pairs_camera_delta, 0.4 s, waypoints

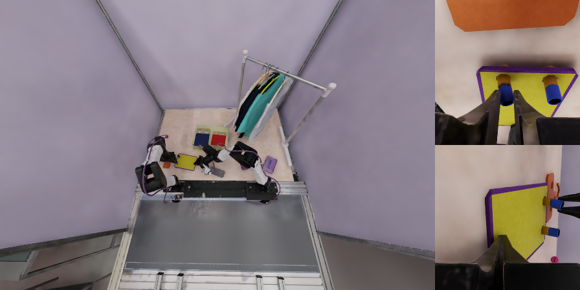R -173 150 996, -79 57 22, -54 -50 -68, 0. L -331 124 975, -5 45 89, 14 -88 45, 16. Camera 962, -3 -47 -88

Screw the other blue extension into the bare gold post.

R: position x=+3 y=+5 z=+5 rotation rx=-0.9 ry=+1.7 rz=-0.3 | L: position x=+5 y=+9 z=-1 rotation rx=+0.5 ry=-19.4 rz=-39.7 grip=-16
